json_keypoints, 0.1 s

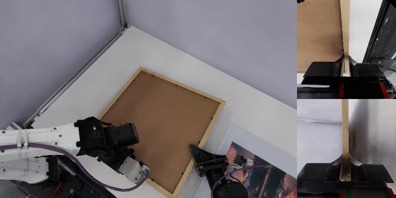R 351 -55 82, 70 70 -17, -4 -20 -98, 17. L 170 151 64, -2 -28 -96, -100 -2 3, 15. Camera 137 -6 756, 37 26 -89, 57 -82 0
{"right": {"points": [267.7, -138.5, 102.9, 351.9, -51.1, 100.3, 350.5, -58.6, 64.1]}, "left": {"points": [172.2, 185.5, 179.5, 152.2, 151.1, 64.9, 187.3, 151.7, 64.0]}}

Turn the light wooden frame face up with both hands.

{"right": {"points": [267.2, -137.2, 104.7, 350.5, -50.7, 95.4, 350.0, -54.7, 75.8]}, "left": {"points": [171.5, 185.5, 180.1, 159.1, 151.9, 65.2, 179.1, 152.4, 64.6]}}
